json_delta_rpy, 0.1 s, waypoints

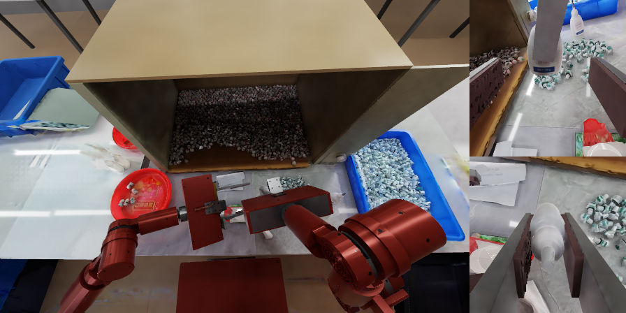R 495 -137 120, 47 8 -88, 17 -99 0, 18. L 484 -84 120, 25 -92 -29, -94 -16 -31, 64. Base. Camera 375 -53 589, 45 0 -89, -5 -100 -2

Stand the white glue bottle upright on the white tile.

{"right": {"position": {"x": 2.4, "y": -2.1, "z": -0.6}, "rotation": {"roll": 0.0, "pitch": -0.1, "yaw": 0.0}, "grip": 0.16}, "left": {"position": {"x": 7.0, "y": -22.8, "z": -10.8}, "rotation": {"roll": 0.2, "pitch": 0.2, "yaw": 0.2}, "grip": 0.67}, "base": {"forward": 0.0, "left": 0.0, "turn_left": 0.1}}
